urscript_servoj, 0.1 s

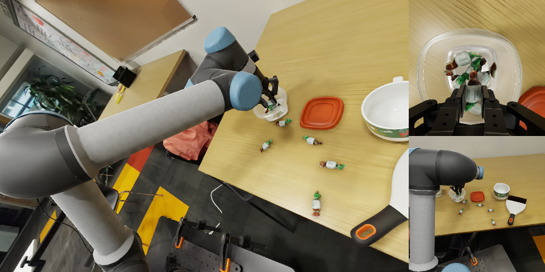R joints -208 -54 90 -126 -90 -49, 653 -191 79, -1 1 -100, 36 -93 -1, 18. Camera 241 -516 585, 36 71 -60, 27 -70 -67
servoj([-3.6248, -0.9378, 1.5642, -2.1912, -1.5704, -0.8564])
rq_move(202)

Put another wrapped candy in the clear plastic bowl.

servoj([-3.6243, -0.9344, 1.5705, -2.2005, -1.5699, -0.8567])
rq_move(255)
